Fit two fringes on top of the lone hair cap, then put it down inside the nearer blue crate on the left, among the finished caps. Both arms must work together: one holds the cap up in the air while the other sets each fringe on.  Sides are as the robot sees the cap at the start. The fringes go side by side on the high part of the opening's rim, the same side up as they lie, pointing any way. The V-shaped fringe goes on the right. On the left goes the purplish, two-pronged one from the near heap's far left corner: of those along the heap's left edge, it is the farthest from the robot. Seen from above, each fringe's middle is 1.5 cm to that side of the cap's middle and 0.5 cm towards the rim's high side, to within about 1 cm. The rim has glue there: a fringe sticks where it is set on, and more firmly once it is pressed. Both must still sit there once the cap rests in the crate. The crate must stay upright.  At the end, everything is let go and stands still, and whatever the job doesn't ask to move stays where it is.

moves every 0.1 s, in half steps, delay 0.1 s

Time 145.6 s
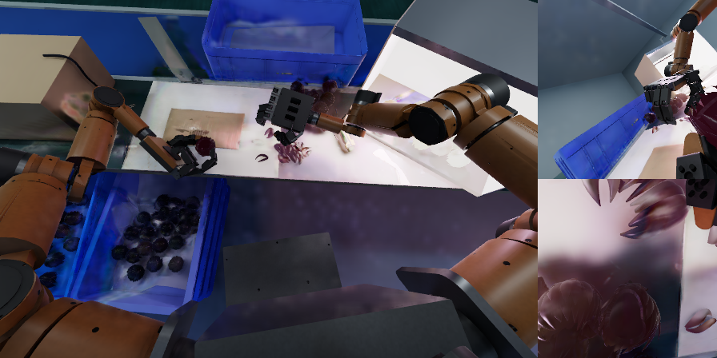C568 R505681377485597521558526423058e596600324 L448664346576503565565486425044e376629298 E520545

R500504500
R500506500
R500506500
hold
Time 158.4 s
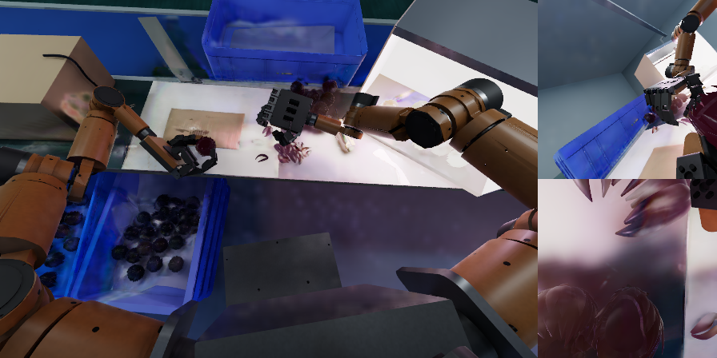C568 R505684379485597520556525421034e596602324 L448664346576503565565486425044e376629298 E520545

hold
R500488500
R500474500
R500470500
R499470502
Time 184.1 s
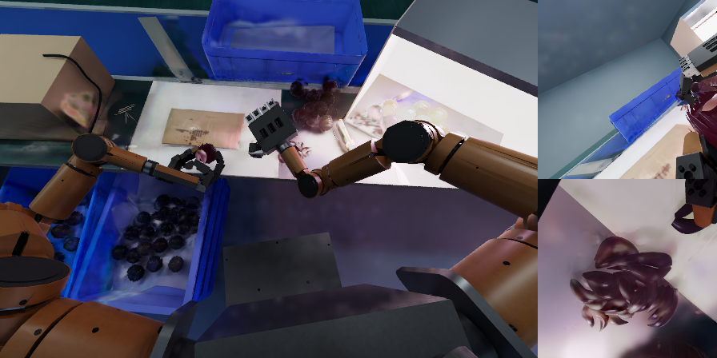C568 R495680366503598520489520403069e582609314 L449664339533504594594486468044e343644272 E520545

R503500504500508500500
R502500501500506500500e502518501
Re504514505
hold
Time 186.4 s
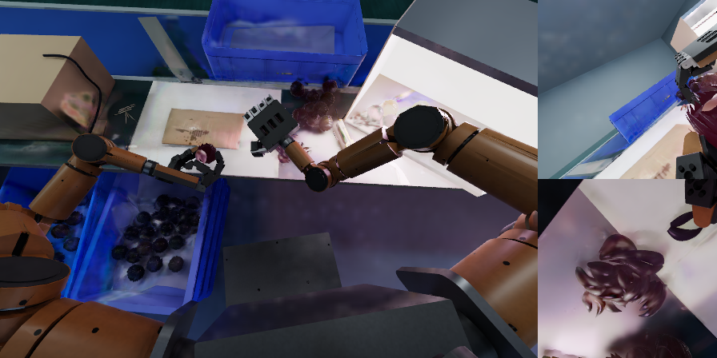C568 R494675363499598518508518402069e590601321 L449664339533504594594486468044e343644271 E520545

R495496493500466500500
R495496493500466500500
R497498494499468497500
R500498500501482498500
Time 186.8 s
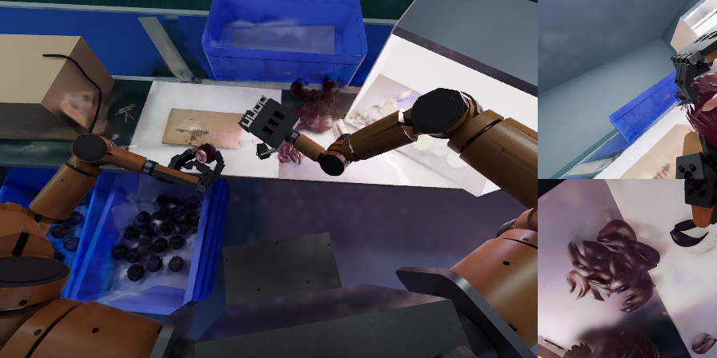C568 R492675360495599516534517408069e597596327 L449664339533504594594486468044e343644271 E520545

R497496501501484498500
R493498492498474499500
R496496498500478500500
R498498499501482498500
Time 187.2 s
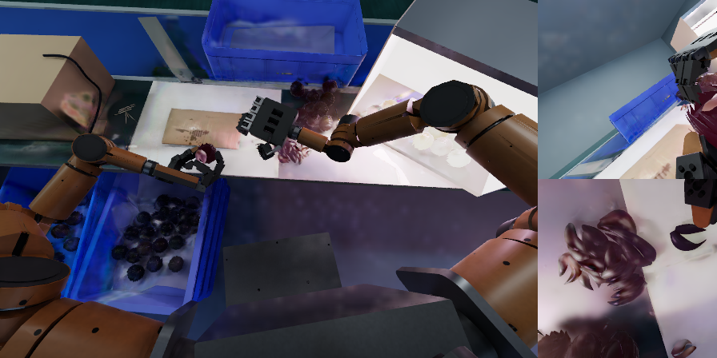C568 R491674359493599514548516414069e600594328 L449664339533504594594486468044e343644271 E520545

R496498495500482500500
R496498498500482500500
R498500499501484498500
R496498498501486498500
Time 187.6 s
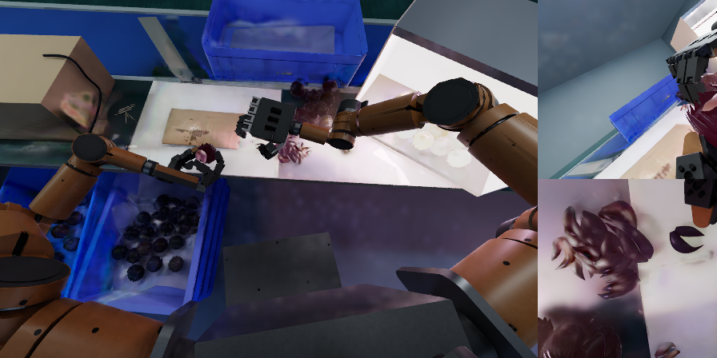C568 R490674358491599512560515421069e601593329 L449664339533504594594486468044e343644271 E520545

R496498495500486500500
R496498498500488500500
R498500499501490498500
R498500499503490499500
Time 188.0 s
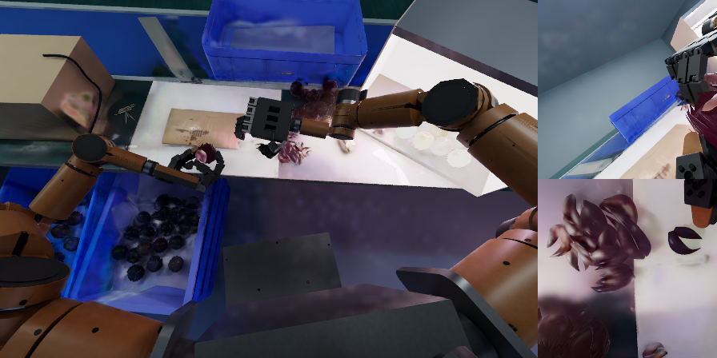C568 R489674357491599511567514427069e600593328 L449664339533504594594486468044e343644271 E520545

R497498496500490500500
R498500499500494500500
R498500499500494500500
R497500496500490500500
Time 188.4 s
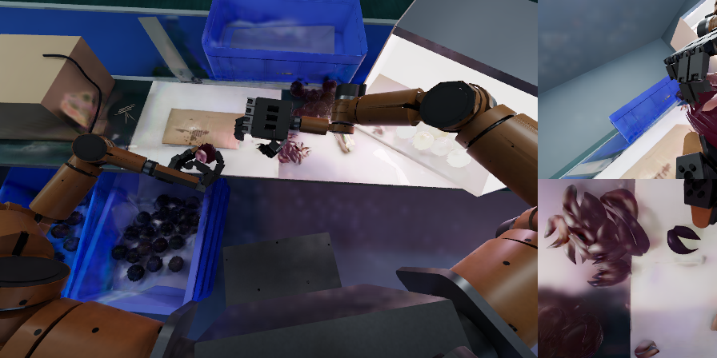C568 R489674356490599509572514432069e599593327 L449664339533504594594486468044e343644271 E520545

R496500498500490500500
R497500496500490500500
R497500496501490498500
R498500499500490500500
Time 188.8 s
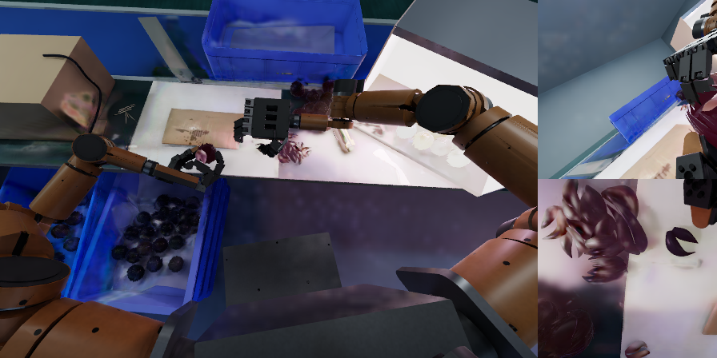C568 R488674355490599508577513438069e597595326 L449664339533504594594486468044e343644272 E520545

R496498498500490500500
hold
hold
hold
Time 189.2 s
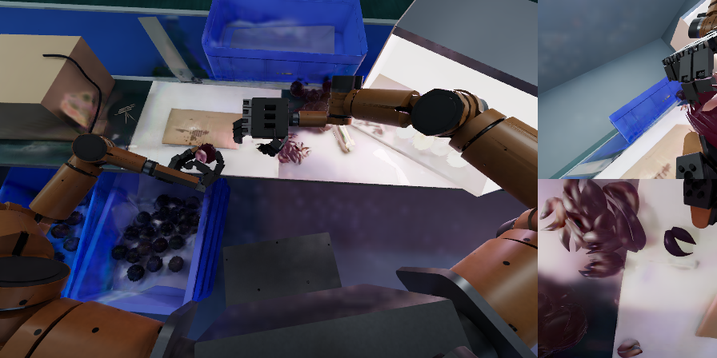C568 R488674355489599508580513441069e596596326 L449664339533504594594486468044e343644271 E520545

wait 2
R510504503
R517508507
R518510509498498499500
R516508508
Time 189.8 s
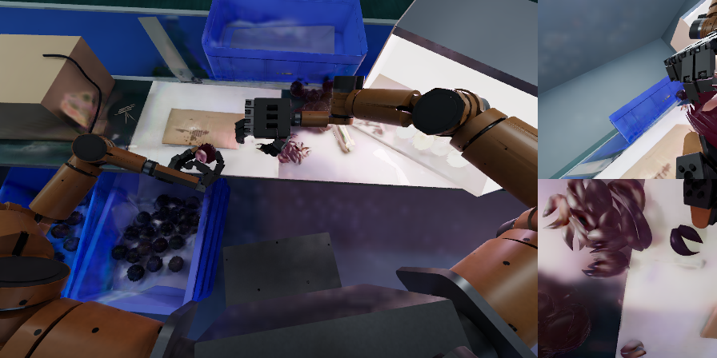C568 R491675356489599507580513442069e597597327 L449664339533504594594486468044e343644271 E520545

R514508507
R513506505499500497500
R511504506
R509504505
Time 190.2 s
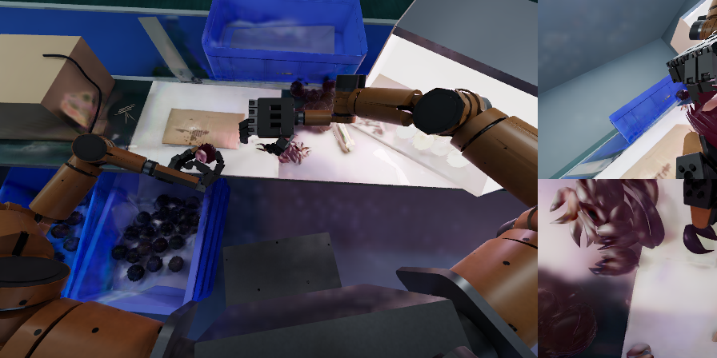C568 R493676358491599507581512442069e598597327 L449664339533504594594486468044e343644271 E520545

R507508504
R507508504
R507506504500498500500
R505504503
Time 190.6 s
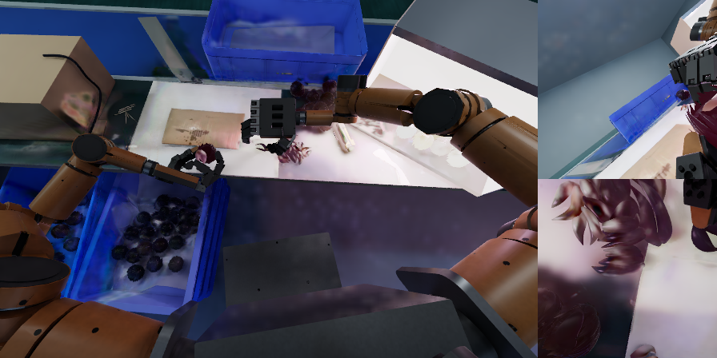C568 R495678358490599507581512442069e599598328 L449664339533504594594486468044e343644271 E520545

R505504503
R505504503
R505504503499500497500
R504504502
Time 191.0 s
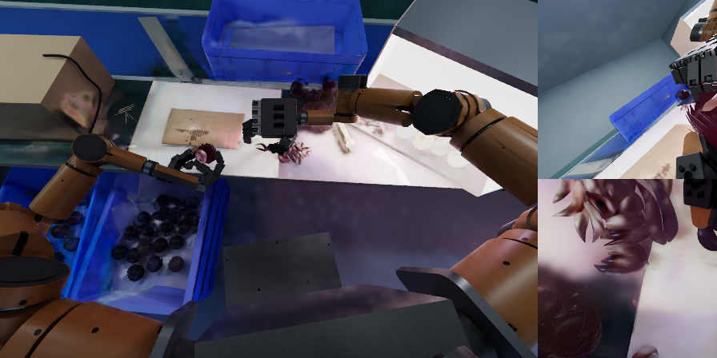C568 R496679359491599506581511443069e599599328 L449664339533504594594486468044e343644271 E520545

R502504501
R500504500
R500504500
R500504500
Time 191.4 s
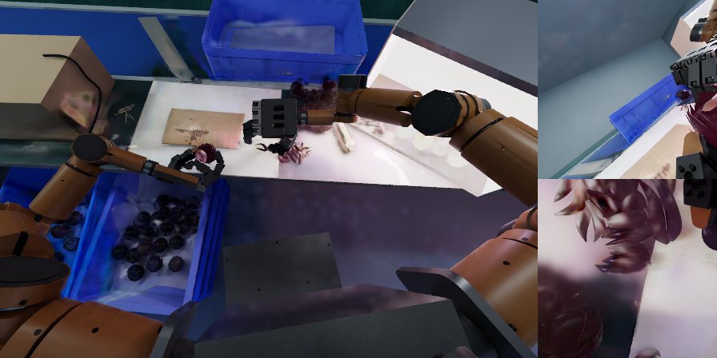C568 R496680359492599506581510443069e599600328 L449664339533504594594486468044e343644271 E520545

R500504500
R500504500
R500504500
R500504500
